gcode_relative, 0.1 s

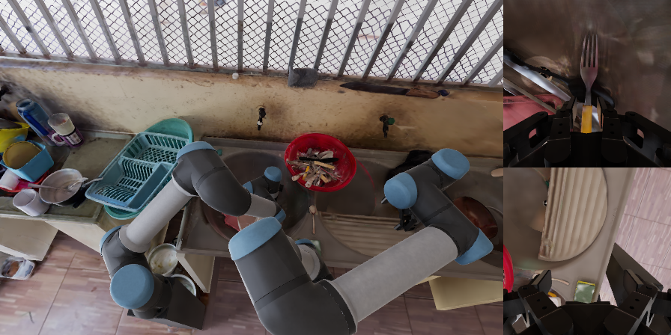R 267 -494 294, -2 3 -100, -97 -23 2, 85. L 450 -116 -178, -23 1 -97, -30 -95 6, 26. Camera -118 -49 1072, 56 2 -83, 8 -100 2

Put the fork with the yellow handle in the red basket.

T2 G91 G1 X-0.8 Y-0.2 Z-4.0
